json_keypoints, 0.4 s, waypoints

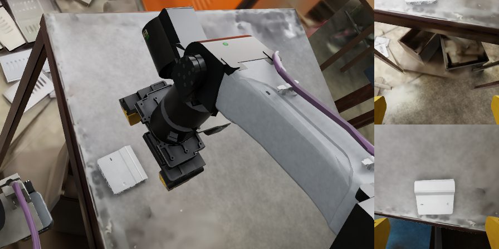R 231 -273 94, 2 -7 -100, -93 -36 1, 83. L 130 -67 75, 21 -63 -75, -95 -32 0, 91. Camera -5 1 714, 36 -45 -82, -18 -89 41
{"right": {"points": [228.8, -264.7, 213.9, 279.5, -254.7, 94.0, 183.1, -291.6, 94.5]}, "left": {"points": [104.5, 8.6, 164.5, 77.1, -85.1, 75.3, 182.4, -49.5, 74.8]}}

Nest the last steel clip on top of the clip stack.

{"done": true}
